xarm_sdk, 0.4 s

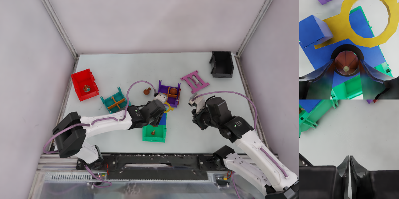R 175 -176 161, 52 49 -70, 70 -72 1, 1. L 214 13 108, 57 -32 -75, -49 -87 -1, 38. Camera -174 13 968, 50 3 -87, 1 -100 -3
right.set_servo_cartesian([175.0, -176.2, 161.3, 179.5, -45.5, 44.6])
right.set_gripper_position(11)
left.set_servo_cartesian([213.9, 13.3, 107.5, -179.4, -41.0, -30.1])
left.set_gripper_position(390)

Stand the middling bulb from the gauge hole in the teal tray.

right.set_gripper_position(19)
left.set_servo_cartesian([214.7, 11.6, 118.4, -179.9, -41.8, -29.7])
left.set_gripper_position(0)
